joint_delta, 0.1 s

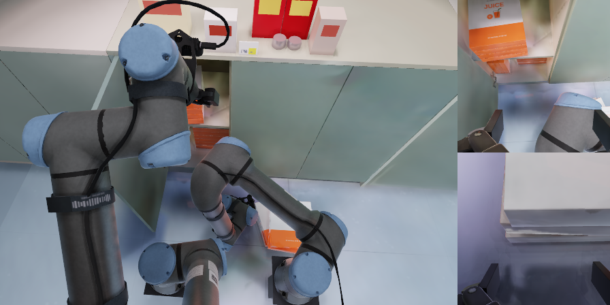R joints -32 -163 -123 -3 69 133, 358 -79 34, 15 -45 -88, -95 -32 0, 88. L joints -79 -57 -88 -96 84 11, 330 131 954, 50 -1 -87, -4 -100 -1, 88. Camera -111 7 1454, 51 3 -86, 7 -100 0

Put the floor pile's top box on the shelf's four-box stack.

R500500500500500500496
